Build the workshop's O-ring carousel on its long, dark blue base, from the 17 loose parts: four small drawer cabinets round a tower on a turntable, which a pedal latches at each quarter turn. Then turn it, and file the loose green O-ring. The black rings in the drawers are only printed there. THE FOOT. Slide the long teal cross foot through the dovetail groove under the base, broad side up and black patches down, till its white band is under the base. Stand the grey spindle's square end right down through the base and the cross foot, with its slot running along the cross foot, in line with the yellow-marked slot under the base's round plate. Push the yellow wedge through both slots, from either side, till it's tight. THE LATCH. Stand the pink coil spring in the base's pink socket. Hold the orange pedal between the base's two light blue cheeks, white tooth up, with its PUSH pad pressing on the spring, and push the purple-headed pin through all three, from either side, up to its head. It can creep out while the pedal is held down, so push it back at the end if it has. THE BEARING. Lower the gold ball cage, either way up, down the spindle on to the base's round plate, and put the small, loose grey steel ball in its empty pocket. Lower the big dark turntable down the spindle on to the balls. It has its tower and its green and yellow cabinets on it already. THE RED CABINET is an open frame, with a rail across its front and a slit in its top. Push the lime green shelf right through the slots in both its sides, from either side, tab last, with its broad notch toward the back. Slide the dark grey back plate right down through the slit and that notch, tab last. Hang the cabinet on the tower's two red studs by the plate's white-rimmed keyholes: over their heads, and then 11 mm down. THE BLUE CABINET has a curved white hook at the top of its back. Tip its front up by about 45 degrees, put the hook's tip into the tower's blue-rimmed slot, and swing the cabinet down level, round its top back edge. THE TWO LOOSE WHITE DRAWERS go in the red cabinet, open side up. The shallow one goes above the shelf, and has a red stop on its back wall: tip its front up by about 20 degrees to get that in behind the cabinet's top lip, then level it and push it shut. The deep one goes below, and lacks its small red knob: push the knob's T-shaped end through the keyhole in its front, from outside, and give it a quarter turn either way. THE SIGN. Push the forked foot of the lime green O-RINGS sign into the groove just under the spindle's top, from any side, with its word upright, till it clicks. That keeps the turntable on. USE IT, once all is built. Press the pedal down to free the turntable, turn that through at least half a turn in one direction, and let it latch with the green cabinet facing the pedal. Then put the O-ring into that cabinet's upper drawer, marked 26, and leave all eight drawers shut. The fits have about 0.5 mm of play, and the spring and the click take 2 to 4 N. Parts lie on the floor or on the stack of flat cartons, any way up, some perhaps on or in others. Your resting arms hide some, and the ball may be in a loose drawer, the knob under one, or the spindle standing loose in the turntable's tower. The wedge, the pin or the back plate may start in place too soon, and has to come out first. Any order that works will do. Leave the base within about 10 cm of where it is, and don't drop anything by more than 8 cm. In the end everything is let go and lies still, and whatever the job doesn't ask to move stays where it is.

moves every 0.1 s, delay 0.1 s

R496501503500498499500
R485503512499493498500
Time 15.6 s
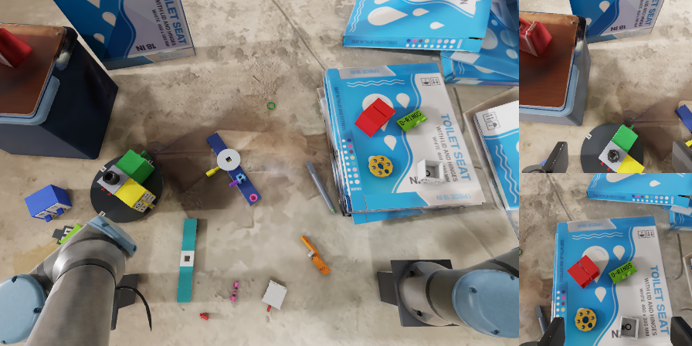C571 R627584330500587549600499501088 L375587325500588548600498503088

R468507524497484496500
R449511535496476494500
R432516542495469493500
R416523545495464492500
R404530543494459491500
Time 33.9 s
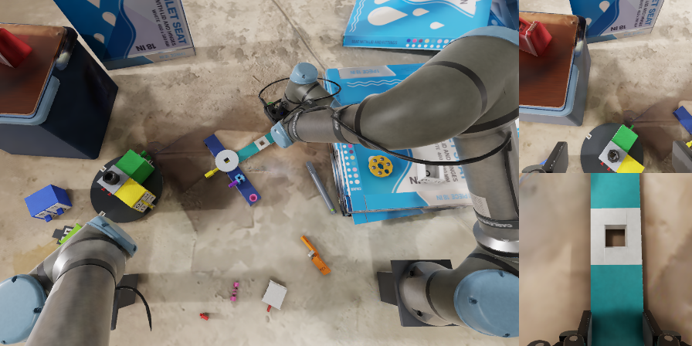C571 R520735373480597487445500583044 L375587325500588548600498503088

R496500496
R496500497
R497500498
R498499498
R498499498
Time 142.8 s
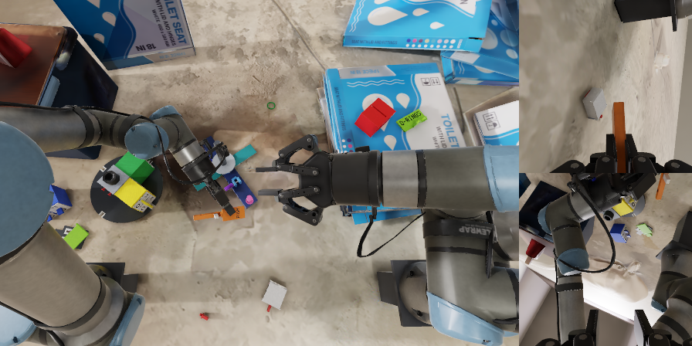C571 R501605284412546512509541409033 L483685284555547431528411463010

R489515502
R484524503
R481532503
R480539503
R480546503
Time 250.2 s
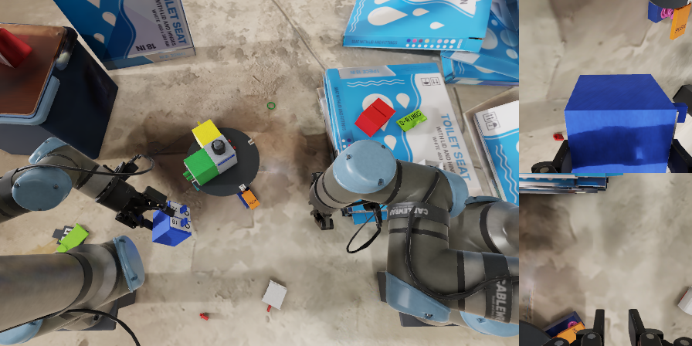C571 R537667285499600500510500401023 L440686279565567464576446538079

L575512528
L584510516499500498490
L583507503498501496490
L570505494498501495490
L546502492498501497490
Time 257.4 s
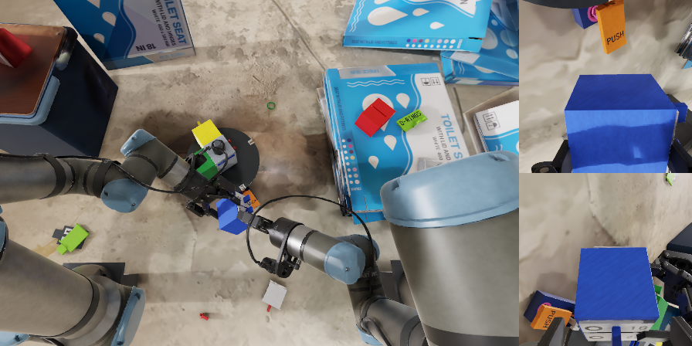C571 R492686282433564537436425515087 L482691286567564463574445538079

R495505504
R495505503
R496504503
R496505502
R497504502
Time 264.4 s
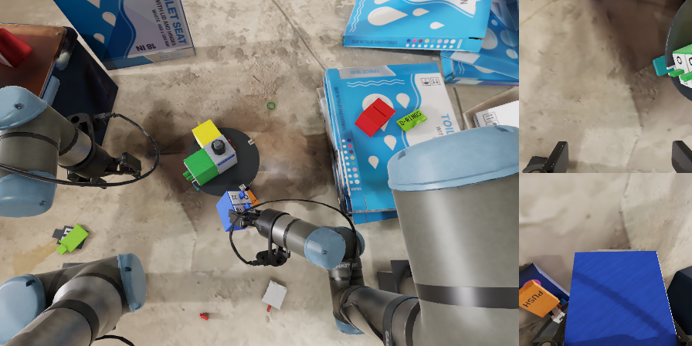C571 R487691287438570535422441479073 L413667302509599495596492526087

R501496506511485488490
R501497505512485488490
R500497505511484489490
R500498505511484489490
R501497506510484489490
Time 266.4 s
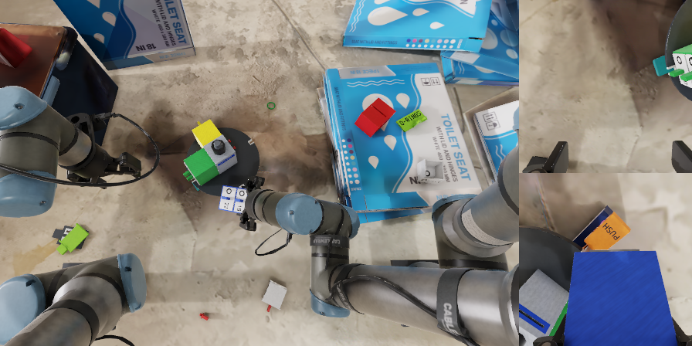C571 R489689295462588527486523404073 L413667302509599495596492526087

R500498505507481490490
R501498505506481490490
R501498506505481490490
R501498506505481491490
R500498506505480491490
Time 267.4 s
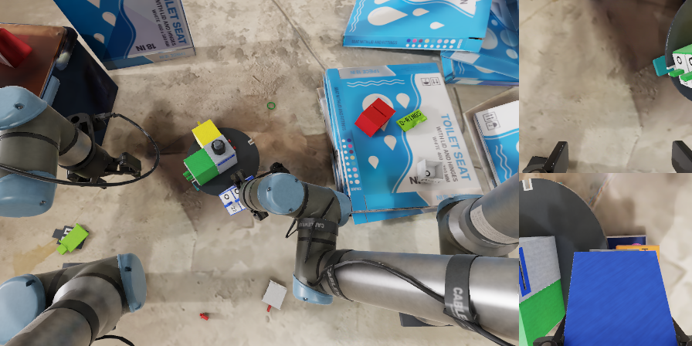C571 R490689299475594522553533422073 L413667302509599495596492526087

R501498506503480492490
R501498505503480492490
R501498505503479492490
R501498505502479493490
R501498506501479493490
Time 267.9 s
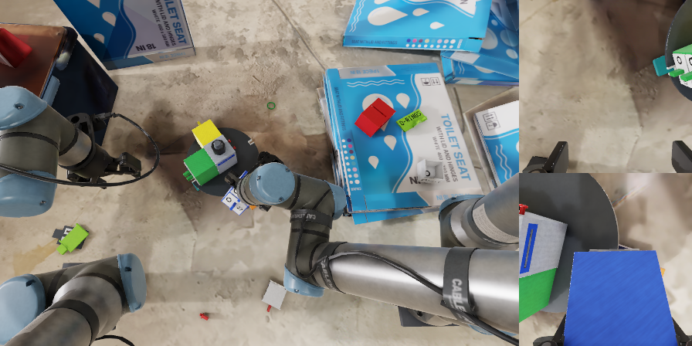C571 R490689301481596519582526448073 L413667302509599495596492526087

R501499506501479493490
R500499505502479493490
R501500505502479493490
R501500505501479493490
R501500506500478493490
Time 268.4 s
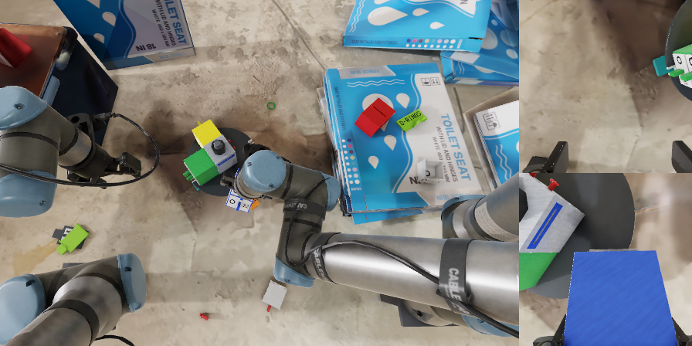C571 R490689303486598516595518476073 L413667302509599495596492526087

R501499505500478494490
R501499505500478494490
R502500505500479495490
R501500506499478495490
R502500506499478495490
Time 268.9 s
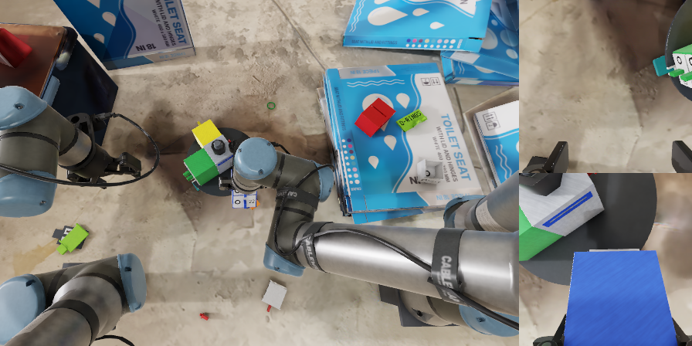C571 R491689305491599511599508514073 L413667302509599495596492526087

R501500506499478495490
R501500505498479495490
R501500505498478495490
R500500506498479496490
R500501507498479496490
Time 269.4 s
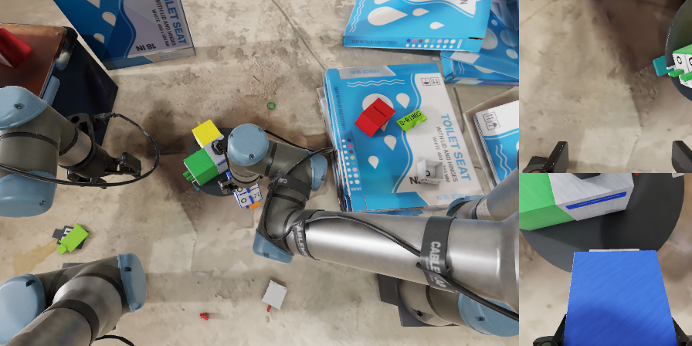C571 R491689307495600506588501547073 L413667302509599495596492526087

R498502508498487498490
R497503508499493499490
R497504507
R496503507
R497502506
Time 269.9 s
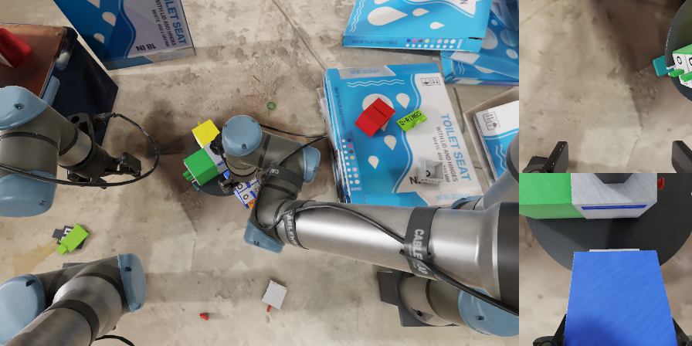C571 R490690310497600504582500558073 L413667302509599495596492526087

R497502506
R497502505
R497502505
R498501505
R499501504
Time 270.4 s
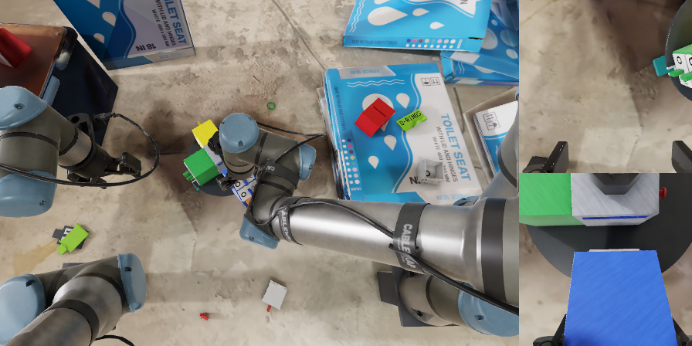C571 R488691312497600504582500558073 L413667302509599495596492526087

R499501503
R498501503
R499501503
R499501504
R499502503
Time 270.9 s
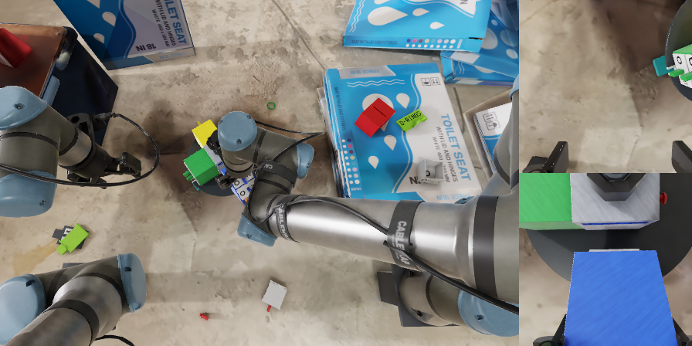C571 R488691313497600504582500558073 L413667302509599495596492526087

R499501503
R499501503
R499501503
R499501503
R499501503
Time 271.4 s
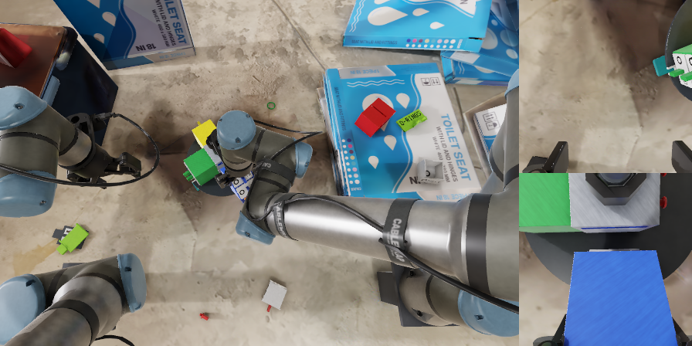C571 R487692314497600504582500558073 L413667302509599495596492526087

R498501504
R498501503
R499501503
hold
hold
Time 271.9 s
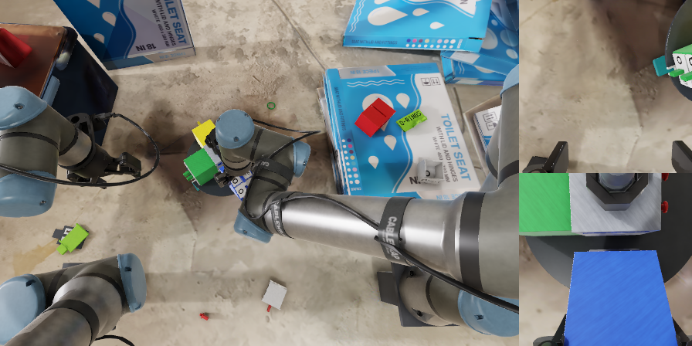C571 R486693315497600504582500558073 L413667302509599495596492526087

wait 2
R498499503500499499490
R497499505
R496500507
R497501506
R497500505
R498500505
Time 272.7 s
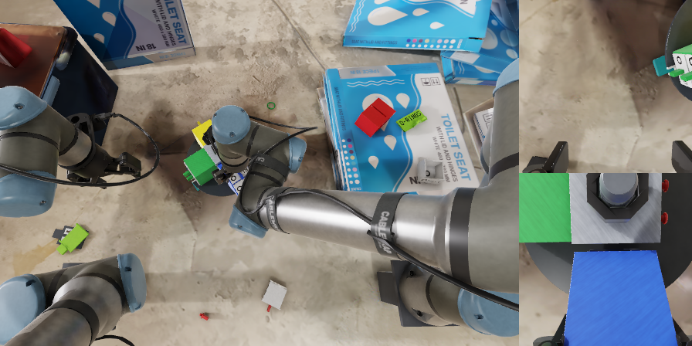C571 R485692317497600504581500558073 L413667302509599495596492526087

R498500505
R499501503
R500502501502499501490
R501503501503499502490
R500503500505500503490
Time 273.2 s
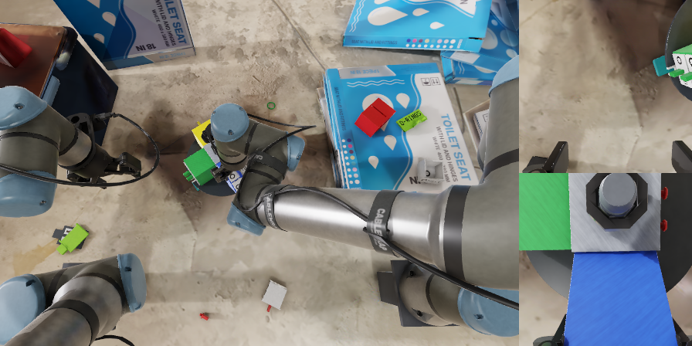C571 R484693318497600505581500559073 L413667302509599495596492526087

R499502500505500504490
R499501500504500503490
R500500500503500503490
R500500500504500502490
R500501500504500502490
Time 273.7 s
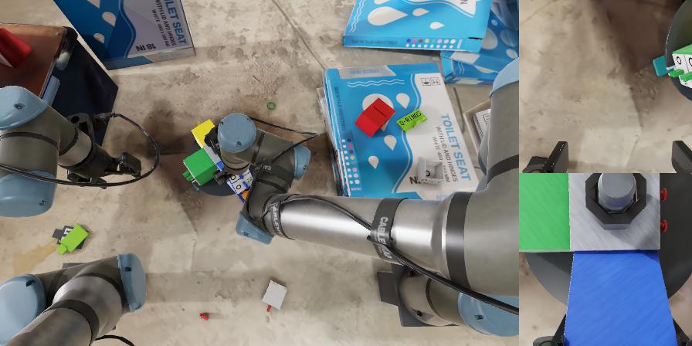C571 R484694318492599511581500559073 L413667302509599495596492526087

R500501500504500502490
R499501500503500503490
R500501500503500503490
R499501500504500503490
R500501500504500503490
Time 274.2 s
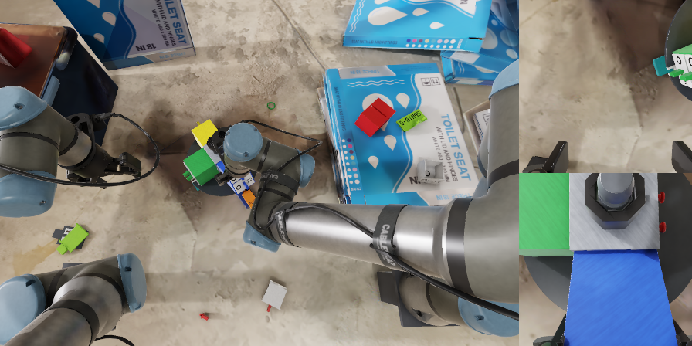C571 R484695319488598517581500559073 L413667302509599495596492526087

R500501500504500503490
R500500500503500503490
R499501500504500503490
R499501500504500502490
hold
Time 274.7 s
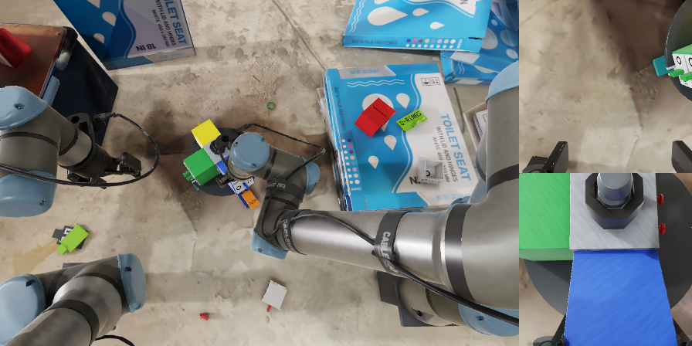C571 R484696319484596522581500559073 L413667302509599495596492526087

hold
hold
hold
R500501500501500501490
R499502500503500502490
R500503500504500503490
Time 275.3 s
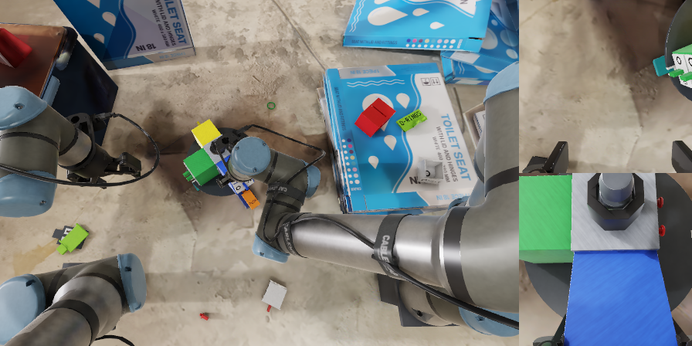C571 R484696319483595524581500559073 L413667302509599495596492526087

R499503500505500502490
R500503501505500503490
R499504501506500504490
R500504501506500505490
R499504501507500505490
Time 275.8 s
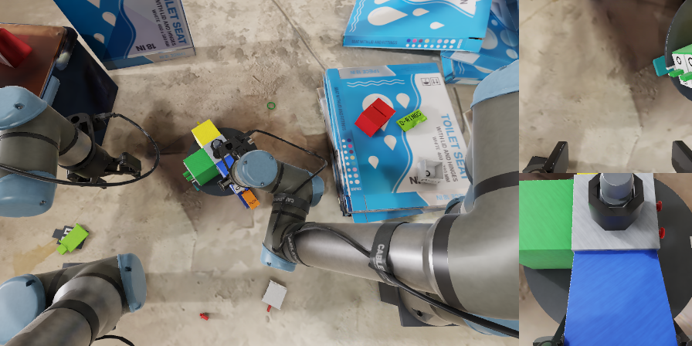C571 R483698319477592533581499559073 L413667302509599495596492526087

R500504501507500505490
R499504501507500505490
R499504501506500504490
R499504501506500504490
R500503501504500503490
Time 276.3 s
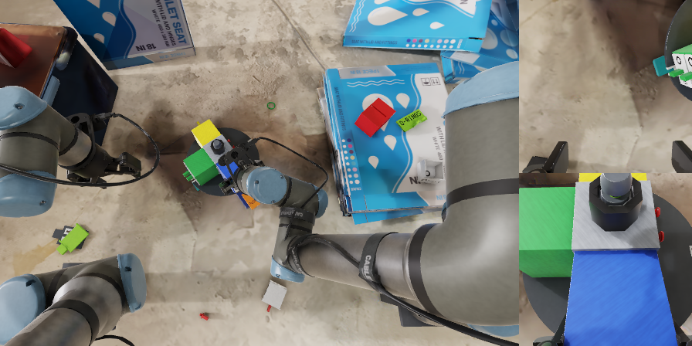C571 R483700319471586542581499559073 L413667302509599495596492526087

R500503501504500503490
R500502501504500503490
R499503501505500503490
R499502501504500503490
R499503501504500502490
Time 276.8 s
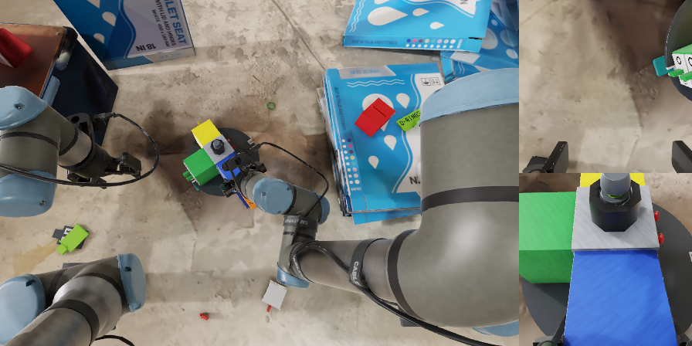C571 R483701320466581547581499559073 L413667302509599495596492526087

R500502501504499503490
R500502501503499502490
R500501501503500502490
R499502501503500502490
R499502501504500503490
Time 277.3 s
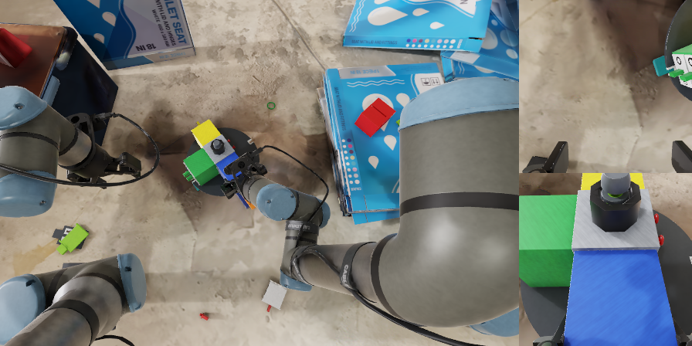C571 R483702320463577551581499559073 L413667302509599495596492526087

R499502501504500503490
R499502501504500502490
R499502501503500502490
hold
hold
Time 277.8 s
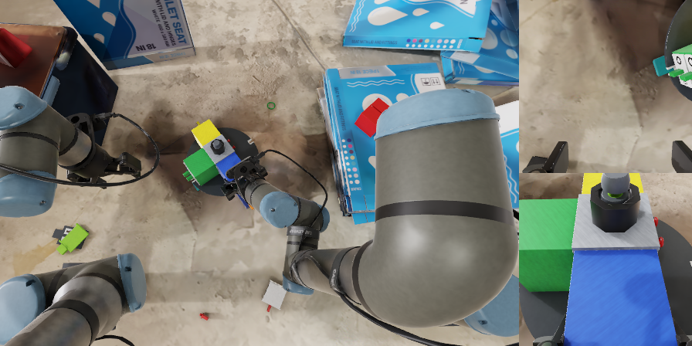C571 R482703321460574555581499559073 L413667302509599495596492526087

hold
hold
R500499500501500500515
R500499500501500500515
R500499501500500500515
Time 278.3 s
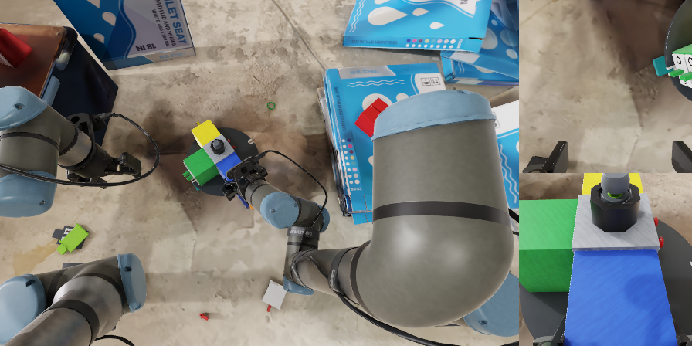C571 R482702321460573556581499559077 L413667302509599495596492526087

R500500500500500500511
R510483489
R519466476500500500500
R533455482495504497500
R538457496491507494500
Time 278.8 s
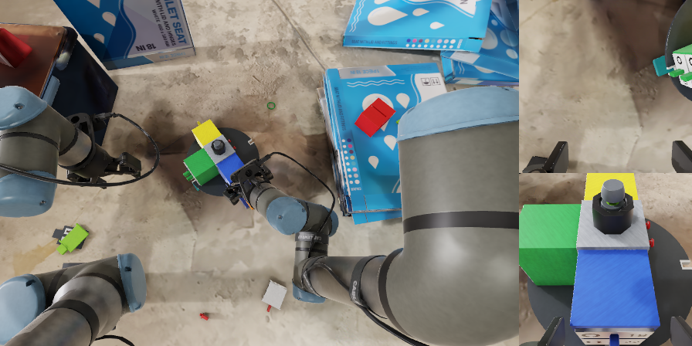C571 R488694315462574555581499559088 L413667302509599495596492526087

R544461514487511491500
R545465519486511491500
R545466525485512490500
R544465524485512490500
R528477516491508494500
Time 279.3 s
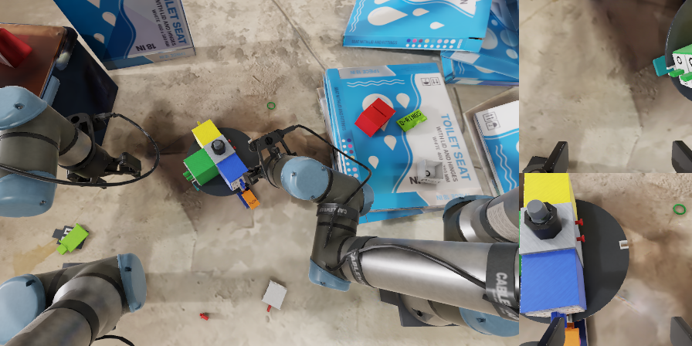C571 R507679322481588543589497545088 L413667302509599495596492526087

R512490506497504498500
hold
hold
hold
hold
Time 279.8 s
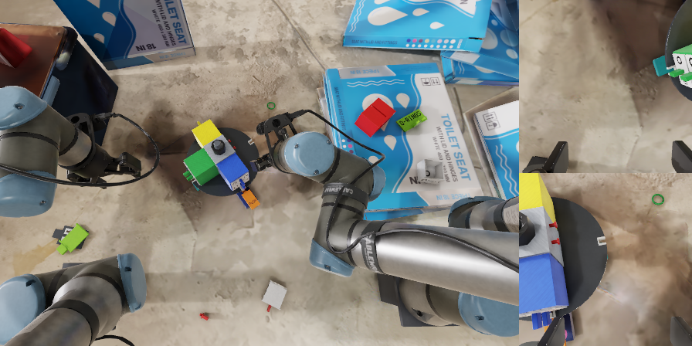C571 R512674325486591540591496541088 L413667302509599495596492526087

R502502503498501499500
R508506510496503498500
R516511522492507496500
R527516533488511495500
R537519542483515494500
R549521548479518494500
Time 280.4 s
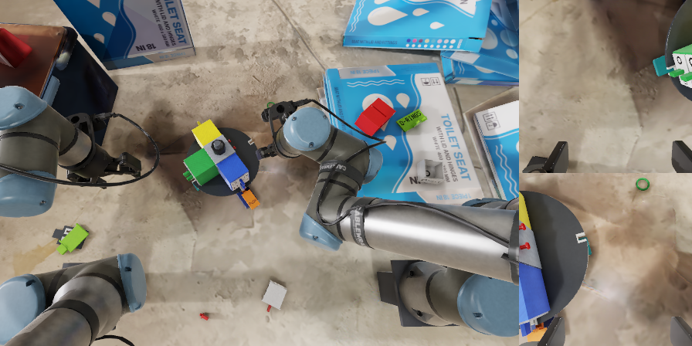C571 R519679334495595530595495532088 L413667302509599495596492526087

R559520551475521495500
R569518552473524497500
R576514550471527500500
R583510547471530503500
R587505543471531506500
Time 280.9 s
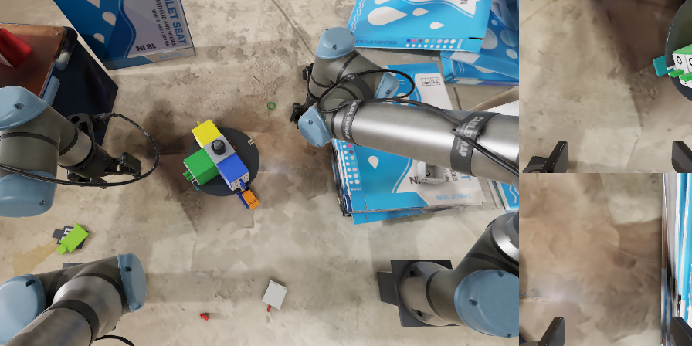C571 R552687359502599483600496492088 L413667302509599495596492526087

R589500539473532509500
R588495535475532511500
R586492530477532512500
R581490525480530512500
R573490520484527512500
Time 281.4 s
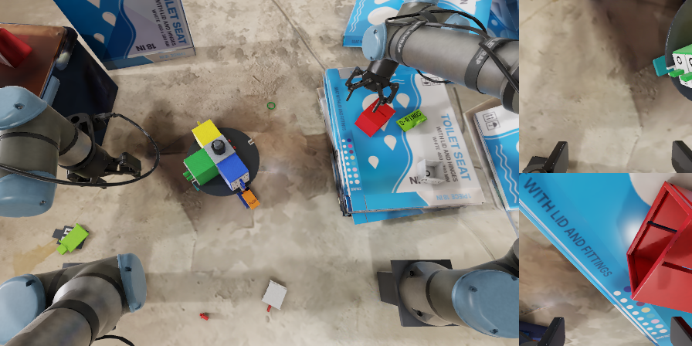C571 R588685373474585454586499449088 L413667302509599495596492526087

R561490516488522510500
R547492511491517508500
R529495507495510505500
R513499503498505503500
R503500501
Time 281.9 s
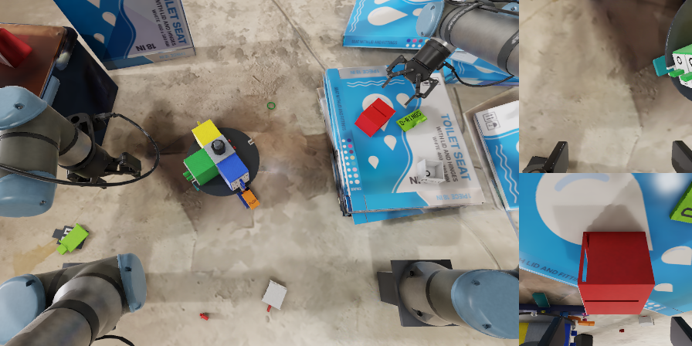C571 R610682379449572452568499427088 L413667302509599495596492526087

hold
hold
hold
R498504497
R494508494
R492510493500500499500
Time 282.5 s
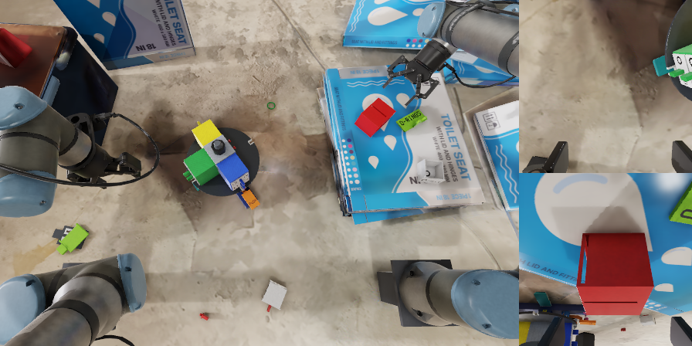C571 R610683379449572452568499426088 L413667302509599495596492526087

R491508493
R494505496
R494505496
R494505497
R494505495
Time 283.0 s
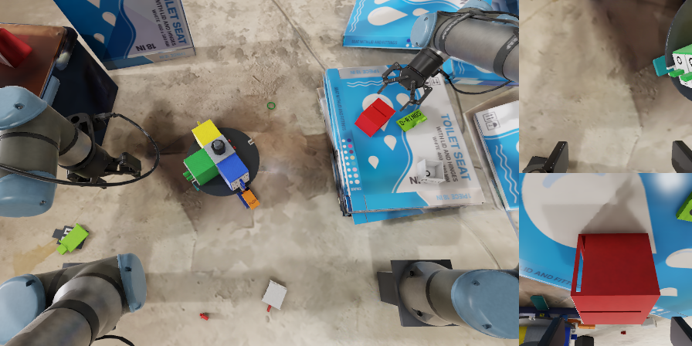C571 R607687376450572452568499426088 L413667302509599495596492526087

R495504496
R495504496
R495505497
R495504497
R495503498
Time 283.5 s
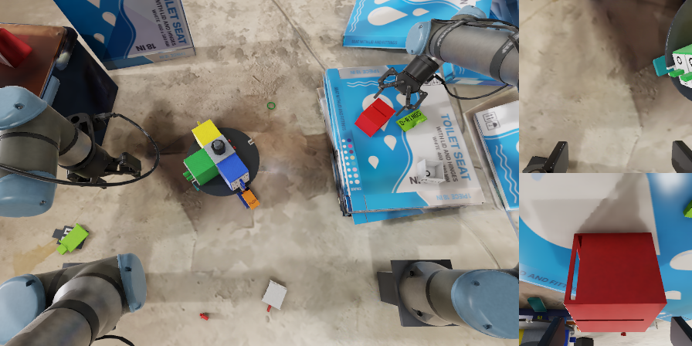C571 R605690374450572452568499426088 L413667302509599495596492526087

R496503498
R496502498
R497502498
R497502498
R497501499
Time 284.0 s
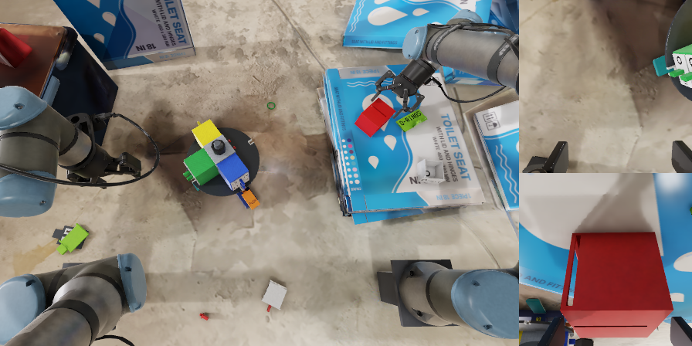C571 R604691373450572452568499426088 L413667302509599495596492526087

R497501499
R497501499
R498501500
R498501499
R498501500
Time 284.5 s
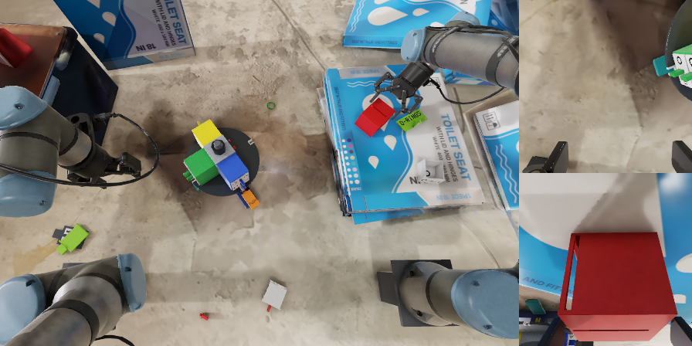C571 R603692372450572452568499426088 L413667302509599495596492526087

R498501499
R498501499
R498501499
R497501499
R497501499
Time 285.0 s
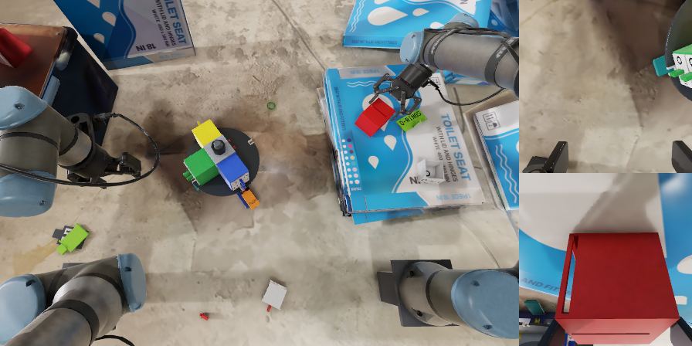C571 R603693371450572452568499426088 L413667302509599495596492526087

R497501499
R498501500
hold
hold
hold
